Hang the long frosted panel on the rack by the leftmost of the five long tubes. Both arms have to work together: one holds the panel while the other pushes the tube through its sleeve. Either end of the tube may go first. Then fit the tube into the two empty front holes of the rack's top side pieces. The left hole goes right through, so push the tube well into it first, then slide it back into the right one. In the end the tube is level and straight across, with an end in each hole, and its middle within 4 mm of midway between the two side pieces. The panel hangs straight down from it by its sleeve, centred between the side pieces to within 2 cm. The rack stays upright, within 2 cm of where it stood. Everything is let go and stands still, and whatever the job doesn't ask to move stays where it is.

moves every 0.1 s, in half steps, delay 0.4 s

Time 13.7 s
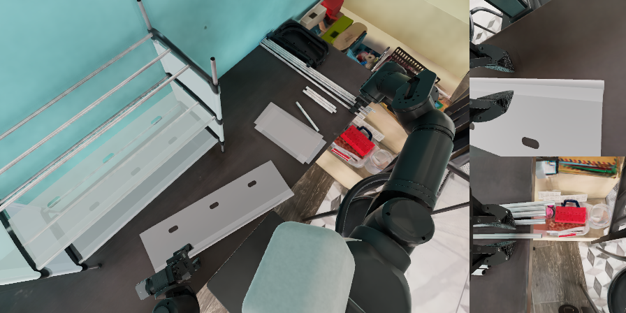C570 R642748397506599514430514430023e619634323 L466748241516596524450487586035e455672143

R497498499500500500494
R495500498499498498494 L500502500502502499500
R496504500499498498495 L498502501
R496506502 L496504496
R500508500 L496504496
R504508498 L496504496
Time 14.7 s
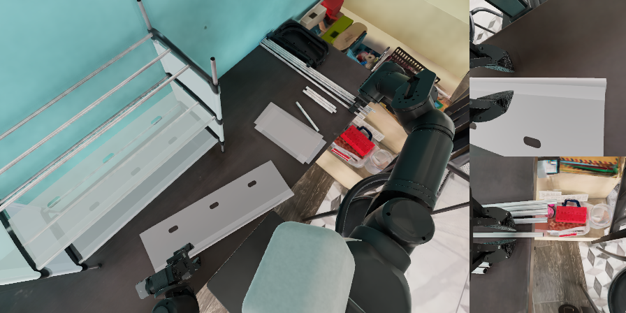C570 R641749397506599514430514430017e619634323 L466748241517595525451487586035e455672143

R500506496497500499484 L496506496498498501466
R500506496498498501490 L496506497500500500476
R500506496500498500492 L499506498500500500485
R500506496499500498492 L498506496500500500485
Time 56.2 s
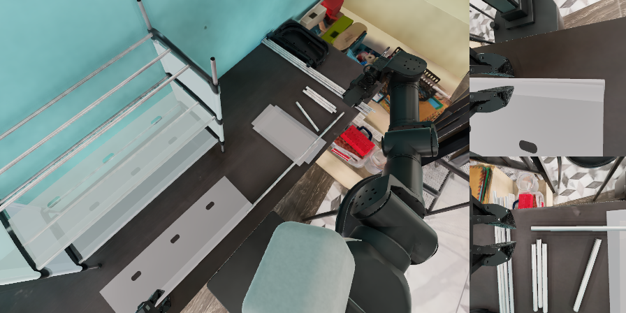C570 R632735399507599514429495571024e620655315 L441748206510595529431486571016e475662116

R478558437479500504500e472528498
R507564425476496492500e490520494
R479558437479500504500e472526498
R501564426475498495500e489524492
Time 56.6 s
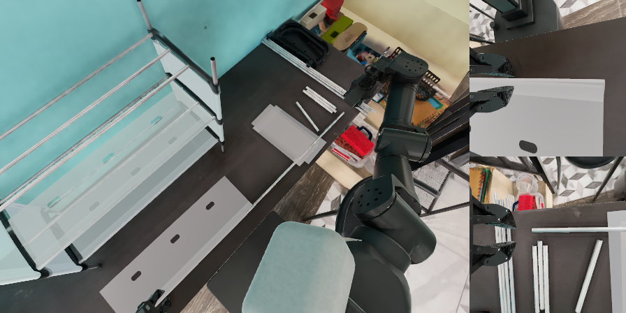C570 R630735399504599515431493572024e617657316 L441748206510595529431486571016e475662116

R477560436479500504500e472528498
R503564425477498494500e490526489
R479560435479500504500e473530496
R505564426477498494500e491522491
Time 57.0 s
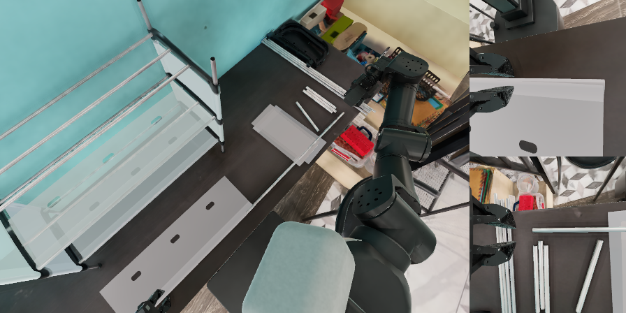C570 R631734399505599514431493572024e617657316 L441748206510595529431486571016e475662116

R481542458487504506500e479520499
R522530460487498491500e502506495
R489514487495502503500e487506502
R530516476491498487500e506502495
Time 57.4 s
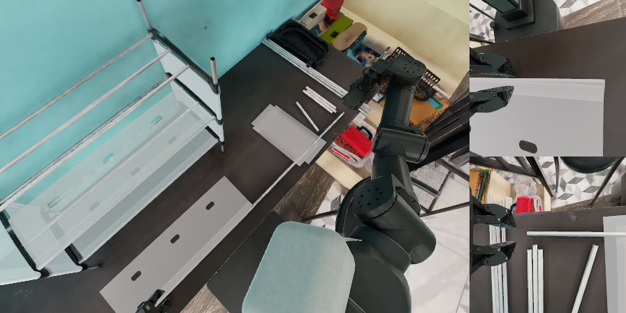C570 R629738396504599510430495571024e616658316 L441748206510595529431486571016e475662116

R493508495e489508501
R530512480494496487500e507500496
R494504501e490504503
R530508483494498487500e507498496
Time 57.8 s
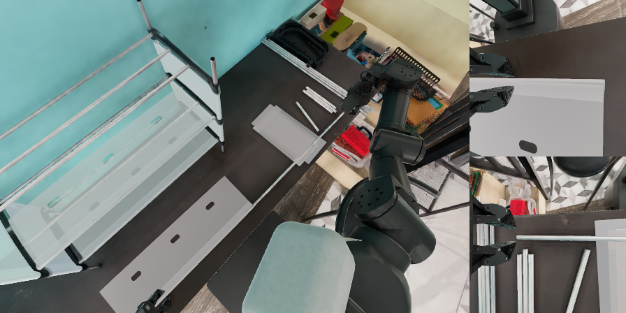C570 R628741392503600506430497572024e615659316 L441748206510595529431486571016e475662116

R490502503e490504503
R530508485494496487500e508498498
R490502503e492504502
R528508484495498489500e508502494
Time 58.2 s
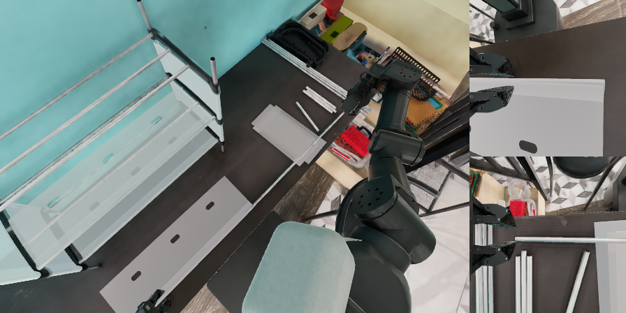C570 R628742392503600506430498572024e615660315 L441748206510595529431486571016e475662116

R488502504e491506500
R529506486496498488500e509500496
R488500504e492506502
R526510485495496489500e508496498
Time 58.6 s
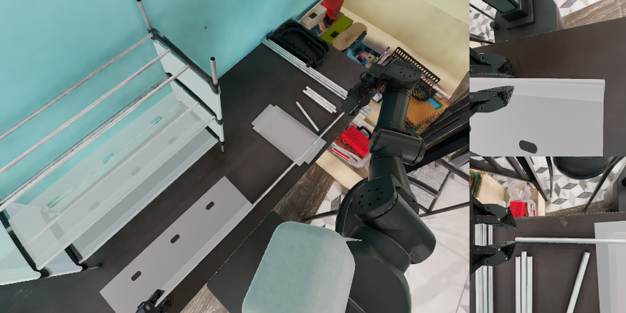C570 R628742391504600505430499572024e615660315 L441748206510595529431486571016e475662116

R493502504e492496506
R529504486495498489500e508496498
R486502503e490504503
R522506487496498491500e509498496
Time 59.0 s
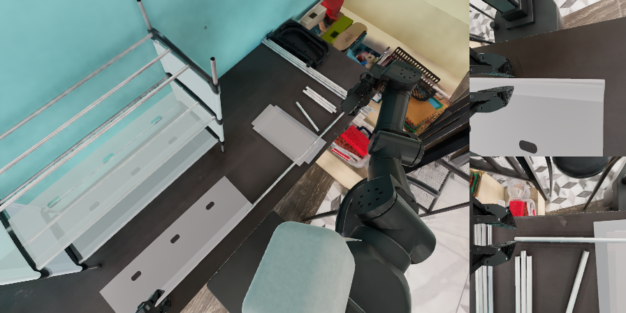C570 R628742391503600506430498572024e615661315 L441748206510595529431486571016e475662116

R481498507504502507500e492504502
R524508486495496489500e510498497
R487500506e491500504
R525506487495498489500e508496498
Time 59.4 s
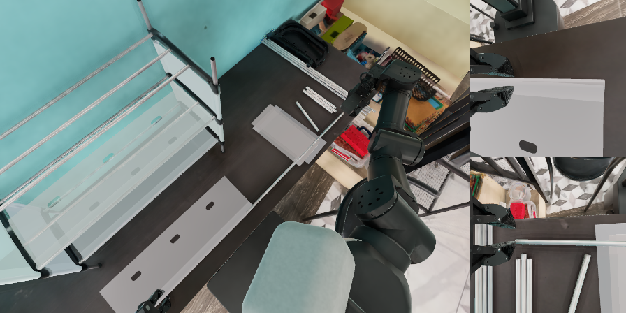C570 R629742391504600505430499572024e615660315 L441748206510595529431486571016e475662116

R484502504501504506500e492506502
R526508485495498489500e509500496
R487500506e490504503
R527506487495496489500e507498496
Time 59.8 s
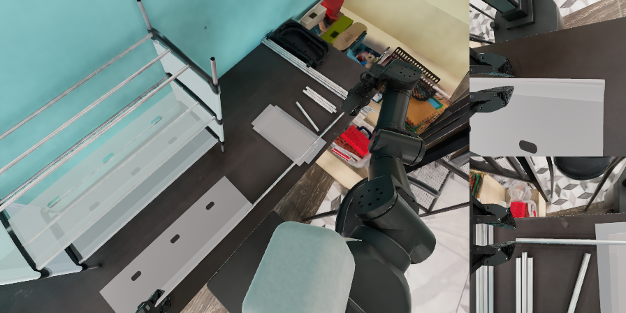C570 R629742391504600506430499572024e615660315 L441748206510595529431486571016e475662116

R487500504503502505500e492504502
R525506487496498491500e508502494
R484502504501502506500e490502503
R523502488496498491500e509500496
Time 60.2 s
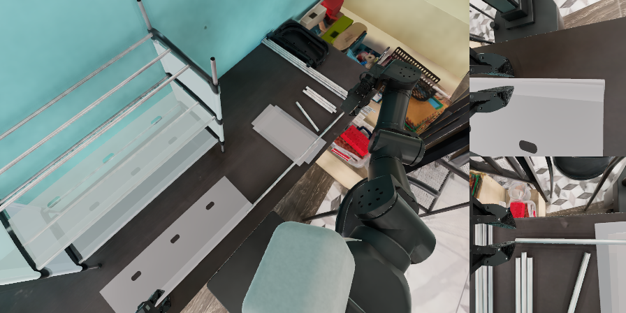C570 R629742391504600505430499572024e615660315 L441748206510595529431486571016e475662116

R483500506504502507500e491506500
R523506488496498491500e509500496
R483500506503504505500e490502503
R524506486496496491500e509500496
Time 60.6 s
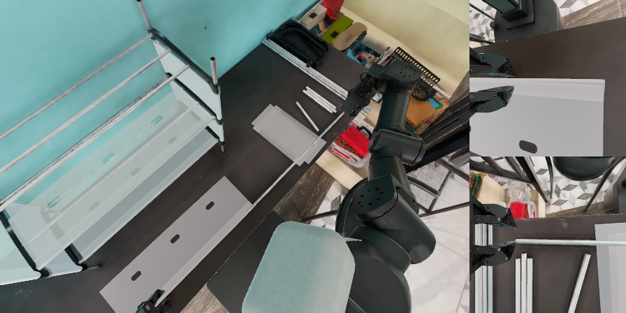C570 R629742391505600505430500572024e615659316 L441748206510595529431486571016e475662116

R486502503501502506500e493502504
R526504489495498489500e510498497
R483502506503502505500e490506503
R526506485496498491500
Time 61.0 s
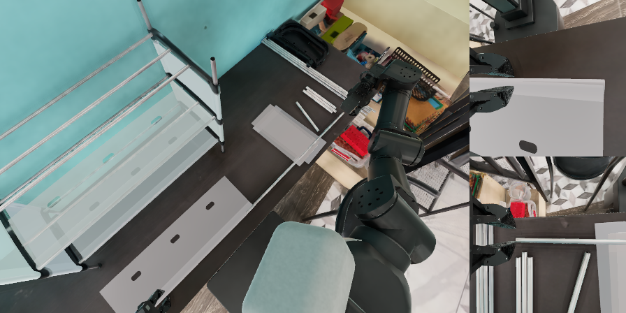C570 R629742391504600505430499572024e615660315 L441748206510595529431486571016e475662116

R485500505503504505500
R504498503
R506504495
R504504494
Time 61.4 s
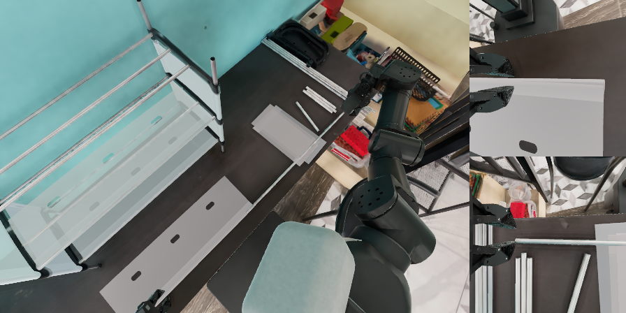C570 R630742390506600504430501571024e615660315 L441748206510595529431486571016e475662116

hold
hold
hold
hold
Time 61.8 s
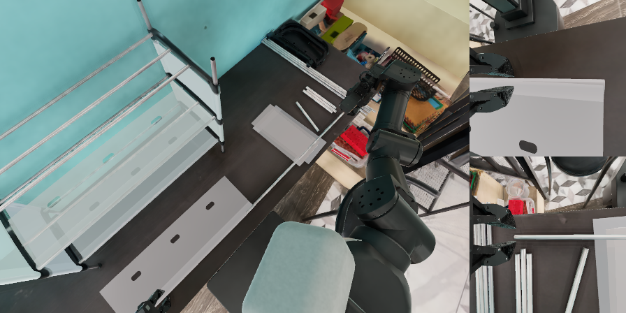C570 R630742391506600505430500572024e614661315 L441748206510595529431486571016e475662116

hold
hold
R500504504
R500506509
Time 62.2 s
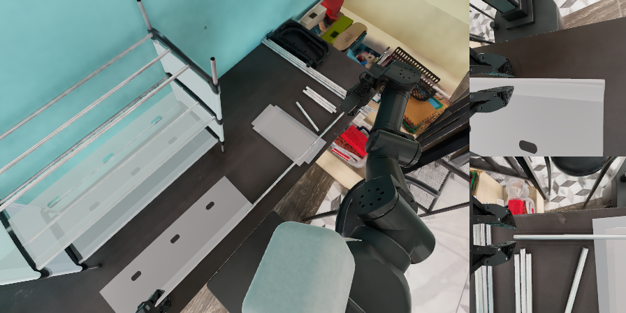C570 R629742391506600505431500572024e613661315 L441748206510595529431486571016e475662116

R502506508498500501500
R503506505
R503506501
R500508500
R500508500
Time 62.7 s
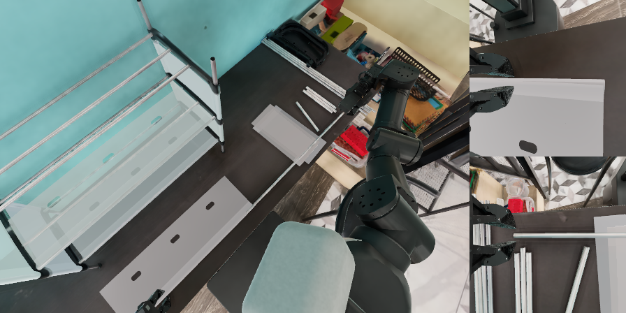C570 R629743392505600505430500572024e614659317 L441748206510595529431486571016e475662116

R502506499
R502508499
R503508501
R503508501
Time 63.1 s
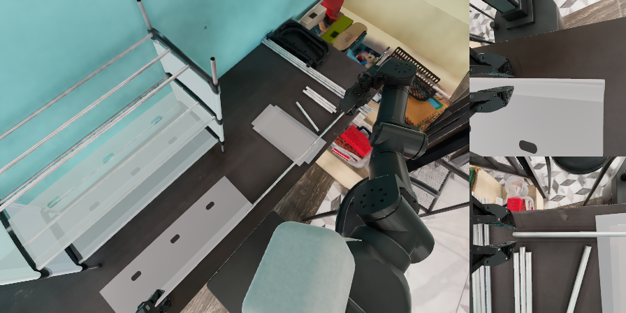C570 R629745392505600504430500572024e614655319 L441748206510595529431486571016e475662116

R502506499
R502506499
R502508499
R504506498
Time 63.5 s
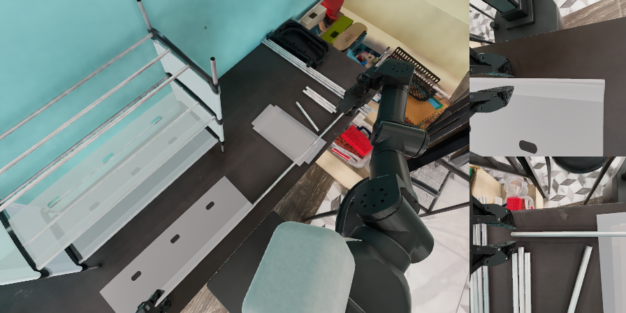C570 R629747392505600505430500572024e614654319 L441748206510595529431486571016e475662116

R502504499
R503502501500500500476
R503502501500500500476
R502498499500500500485
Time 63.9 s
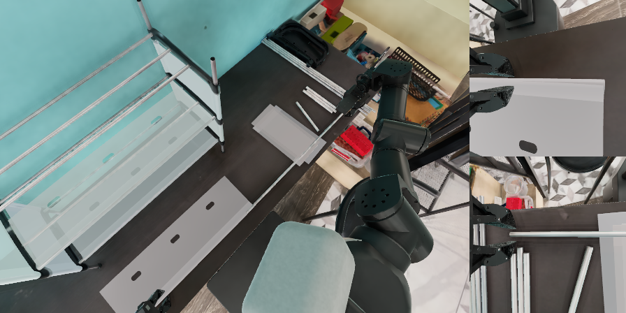C570 R629748392505600504430500572024e614652320 L441748206510595529431486571016e475662116

R502498499500500500492
R502500499500500500492
R500502500500500500492
R500502500
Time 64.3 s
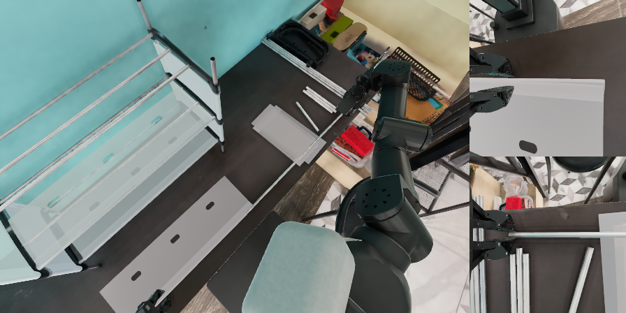C570 R629748392505600504430500572009e614651321 L441748206510595529431486571016e475662116

hold
hold
hold
R500494500 L500496500
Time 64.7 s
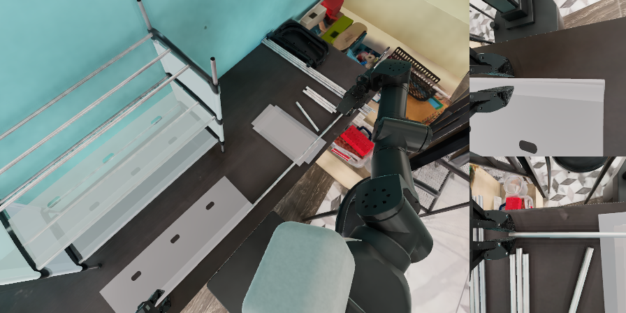C570 R629749392505600504430500572009e614651321 L441748206510595529431486571016e475661116

R499490498 L500490500
R490492489 L498488501
R483498479 L495486503
R489504483 L495488503
R490502485 L493490504
R487500482 L493492504
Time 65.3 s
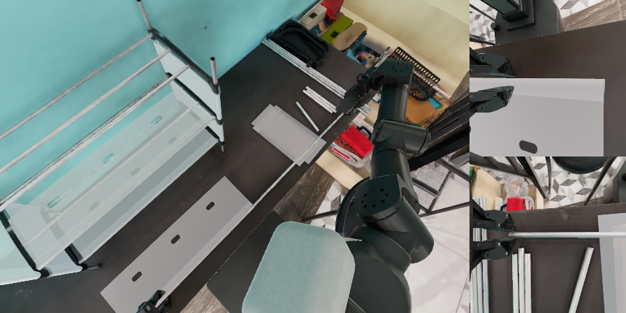C570 R629747392505600504430501572009e614654319 L441748206511595528431487571016e475661116

R479504477 L493492504
R480502479 L493492504
R480502479 L496494504
R485502483 L497496504
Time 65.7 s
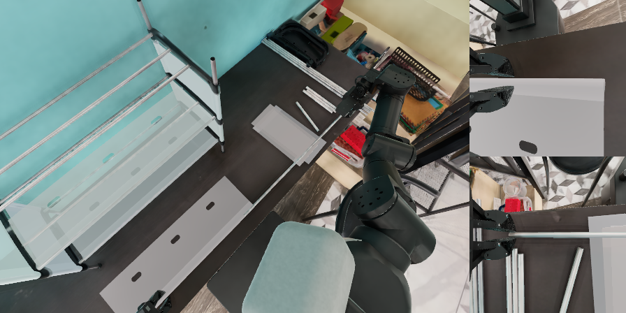C570 R626746388505600505430500572009e611665313 L442747206511595528431487571016e475661116

R482504482 L499496503
R481502480
R476504479
R479502479e493526472
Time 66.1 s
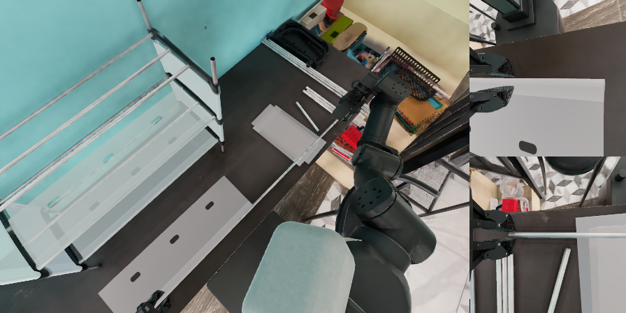C570 R622746384505600505430500572009e607673308 L441746206510595528431486571016e475661115

R479502479e496524470
R489506479
R484506481
R481502480
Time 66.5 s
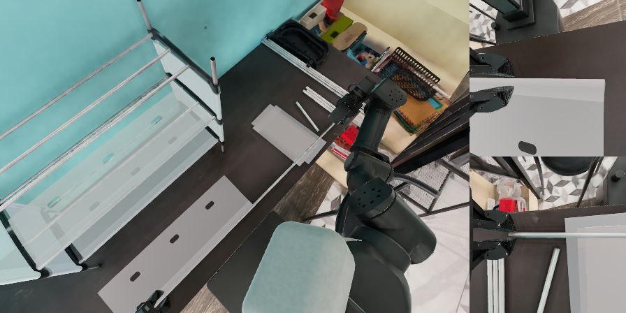C570 R618746381504600505430500572010e603678305 L441746206510595529431486571016e475661116

R478502478
R478502478e538516456
R488506472497496495491
R489506479
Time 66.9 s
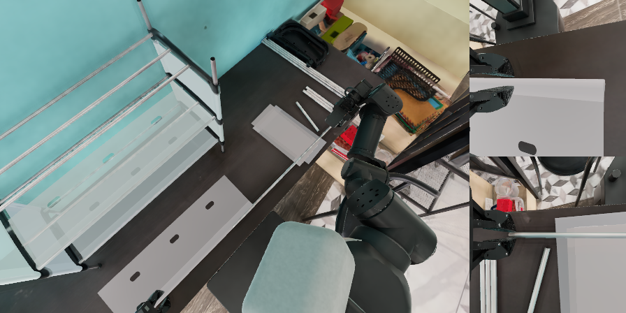C570 R615746377505600505430500572010e602682300 L441746206510595529431486571016e475661116

R487504479
R482504478
R480504474
R480504474
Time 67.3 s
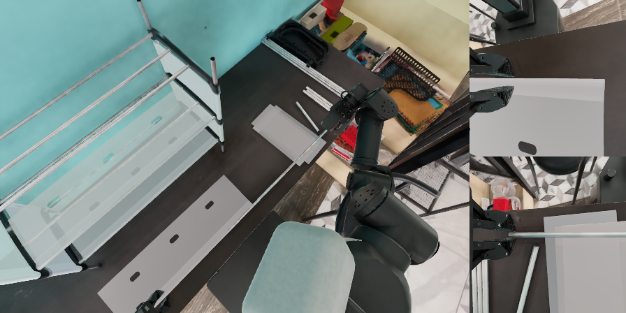C570 R611746373504600505431500572010e606685293 L441746206510595529431486571016e475661116

R481504476
R483504479
R483504479
R482502478e525500474
